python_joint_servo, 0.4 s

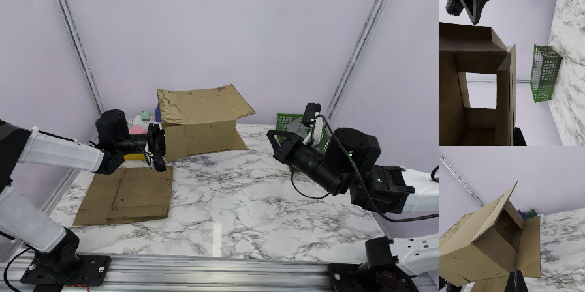R joints 70 59 42 14 36 37, 213 -109 332, 83 55 -4, 44 -70 -57, 0. L joints -21 85 34 49 60 89, 279 131 242, 15 -99 -1, -2 0 -100, 2. Camera -207 31 640, 77 -2 -64, 1 -100 5
right.servo_j([1.220, 1.033, 0.734, 0.238, 0.628, 0.643])
right.gripper.move(0.000)
left.servo_j([-0.375, 1.485, 0.602, 0.864, 1.041, 1.556])
left.gripper.move(0.002)

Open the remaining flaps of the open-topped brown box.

right.servo_j([0.896, 0.982, 0.599, 0.409, -0.082, 1.514])
left.gripper.move(0.000)
